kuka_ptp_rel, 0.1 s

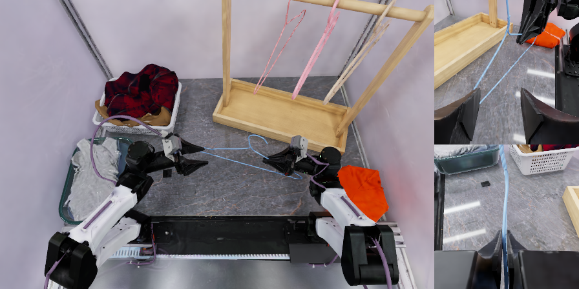R joints 1 55 13 41 -70 -1, 216 -139 179, 31 95 0, 95 -31 -2, 4. L joints -22 49 25 24 52 1, 204 80 238, 27 -96 -1, -96 -27 1, 48. Camera -162 1 967, 49 4 -87, 1 -100 -4

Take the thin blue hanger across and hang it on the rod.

R: PTP_REL {A1 1.55, A2 1.52, A3 0.70, A4 0.50, A5 -1.84, A6 -0.25}
R: GRIP(0.0)
L: PTP_REL {A1 3.00, A2 1.17, A3 -2.10, A4 3.43, A5 4.75, A6 0.24}
L: GRIP(48.1)
